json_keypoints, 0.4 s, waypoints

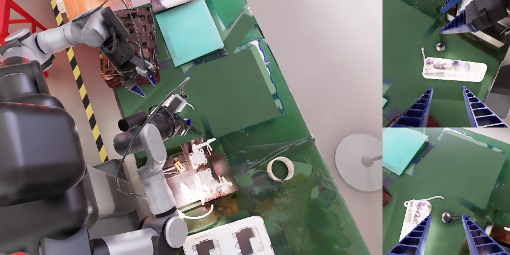R 380 113 139, 60 37 -71, 52 -86 0, 55. L 294 240 151, 30 -55 -78, -84 -53 6, 54. Camera 295 -198 1122, 9 25 -96, 94 -35 0
{"right": {"points": [307.9, 68.9, 224.4, 360.9, 145.0, 139.6, 399.7, 80.8, 139.3]}, "left": {"points": [258.2, 306.3, 244.6, 262.4, 220.0, 153.4, 325.1, 259.7, 149.0]}}

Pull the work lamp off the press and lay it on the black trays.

{"right": {"points": [305.9, 69.5, 254.5, 358.8, 146.3, 169.9, 398.3, 81.1, 169.7]}, "left": {"points": [258.5, 307.2, 246.1, 262.1, 220.6, 154.9, 325.9, 260.9, 150.5]}}
